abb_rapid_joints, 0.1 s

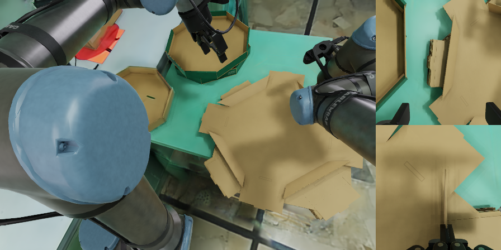R joints -59 -111 -108 -41 94 -17, 578 -91 71, 14 15 -98, 74 -67 0, 2. L joints -77 -102 -94 -84 73 47, 555 218 205, -8 -34 -94, -51 -79 34, 87. Camera 91 13 751, 35 32 -88, 37 -91 -18
T_ROB_R: MoveAbsJ [-58.9,-110.9,-107.9,-41.1,93.8,-16.6], vmax, fine, tool0;
T_ROB_R: g_MoveTo 1.7;
T_ROB_L: MoveAbsJ [-76.7,-102.1,-93.7,-84.3,73.2,46.6], vmax, fine, tool0;
T_ROB_L: g_MoveTo 87.5;

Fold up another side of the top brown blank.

T_ROB_R: g_MoveTo 0.0;
T_ROB_L: MoveAbsJ [-83.7,-112.9,-89.9,-83.9,73.8,48.0], vmax, fine, tool0;
